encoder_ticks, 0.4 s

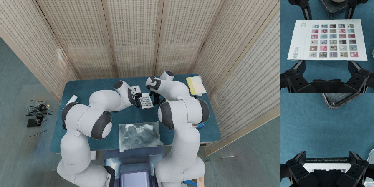R joints 5 21 -2 -120 27 133 14, 557 -169 110, -9 32 -94, -97 -24 1, 85. L joints -23 20 -5 -125 -45 156 45, 535 -57 126, 11 -42 -90, -97 -23 -1, 85. Camera -80 -40 1192, 55 -2 -84, -4 -100 0
2102,2290,2029,685,2359,3567,2207,85,1789,2279,1989,631,1533,3821,2554,85

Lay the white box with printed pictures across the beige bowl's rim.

2059,2273,2007,682,2361,3534,2158,85,1704,2352,1993,739,1598,3823,2413,85
